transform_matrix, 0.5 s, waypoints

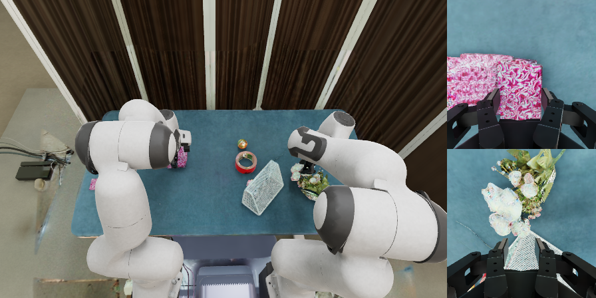R 409 -308 183, 5 11 -99, -100 7 -4, 36. L 497 247 38, 0 0 -100, -99 -15 0, 53. Camera -152 26 1131, 55 0 -83, 3 -100 3
right matrix: -0.063 -0.997 0.050 0.409 -0.992 0.068 0.106 -0.308 -0.109 -0.043 -0.993 0.183; gripper: 0.036
left matrix: 0.146 -0.989 -0.003 0.497 -0.989 -0.146 -0.003 0.247 0.003 0.004 -1.000 0.038; gripper: 0.053

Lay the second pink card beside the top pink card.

right matrix: -0.064 -0.997 0.051 0.413 -0.992 0.069 0.106 -0.301 -0.109 -0.044 -0.993 0.182
left matrix: 0.147 -0.989 -0.003 0.496 -0.989 -0.147 -0.004 0.255 0.004 0.003 -1.000 0.042
